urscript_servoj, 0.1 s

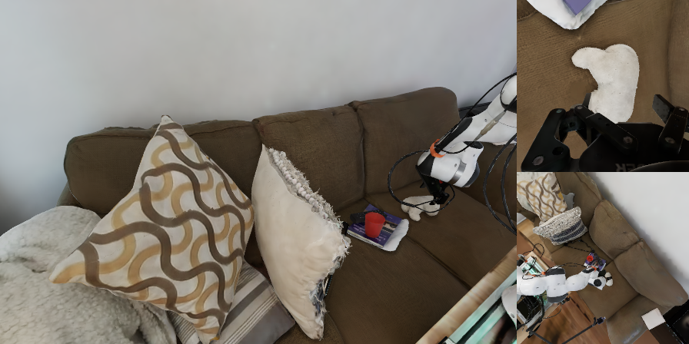R joints -44 66 1 -98 19 181 53, 467 -470 115, 22 -18 -96, 87 -42 28, 88. Camera 77 708 884, 68 -45 -58, -53 -85 4
servoj([-0.7651, 1.1520, 0.0186, -1.7073, 0.3349, 3.1514, 0.9284])
rq_move(1)

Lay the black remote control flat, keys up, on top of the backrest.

servoj([-0.7641, 0.9919, 0.0416, -1.8591, 0.3150, 3.0399, 0.8965])
rq_move(0)
